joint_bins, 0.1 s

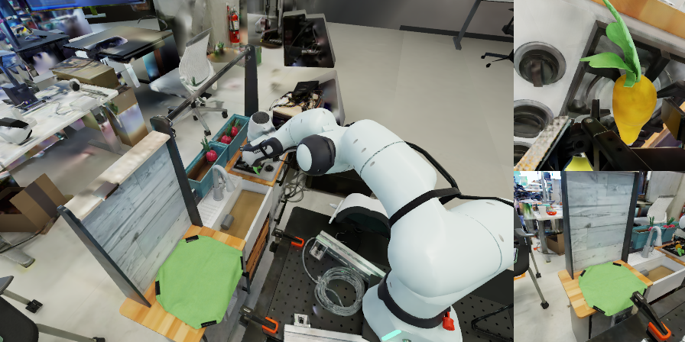R joints -44 83 7 -50 -19 154 38, 639 -538 61, 24 -28 -93, 90 43 10, 59. Camera 218 343 911, 30 -66 -69, -91 -41 0

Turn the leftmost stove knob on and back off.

128 123 128 122 128 129 129 180
